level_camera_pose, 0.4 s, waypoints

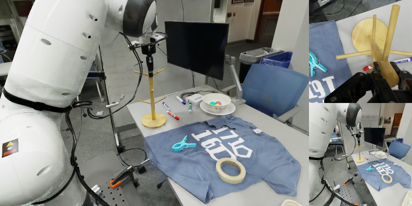R -44 302 892, -1 100 0, -11 0 99, 24. Camera 619, -4 48 88, 100 7 0
R489576473499600500489500599024

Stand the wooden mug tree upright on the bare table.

R489576473499600499489500599055
